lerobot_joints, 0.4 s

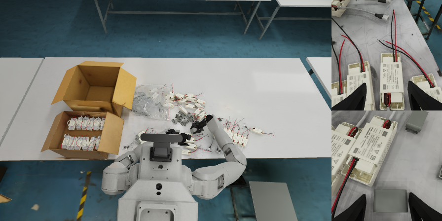R joints -29 -47 48 70 -9 21 82, 507 -274 19, -29 64 -71, 92 40 -1, 53. L joints 18 15 -55 -95 -8 26 54, 372 -223 78, -14 -78 -61, -98 19 -2, 52. Camera -90 -16 1428, 50 0 -87, 3 -100 2
{"right_j1.pos": -28.9, "right_j2.pos": -47.3, "right_j3.pos": 48.5, "right_j4.pos": 69.8, "right_j5.pos": -8.7, "right_j6.pos": 21.3, "right_j7.pos": 81.6, "right_grip.pos": 59, "left_j1.pos": 17.5, "left_j2.pos": 15.2, "left_j3.pos": -55.3, "left_j4.pos": -94.5, "left_j5.pos": -8.0, "left_j6.pos": 26.5, "left_j7.pos": 53.8, "left_grip.pos": 57}

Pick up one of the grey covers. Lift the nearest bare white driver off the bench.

{"right_j1.pos": -28.8, "right_j2.pos": -47.3, "right_j3.pos": 48.4, "right_j4.pos": 70.1, "right_j5.pos": -8.6, "right_j6.pos": 21.1, "right_j7.pos": 81.2, "right_grip.pos": 60, "left_j1.pos": 17.1, "left_j2.pos": 15.0, "left_j3.pos": -55.8, "left_j4.pos": -93.0, "left_j5.pos": -8.0, "left_j6.pos": 25.7, "left_j7.pos": 53.4, "left_grip.pos": 57}
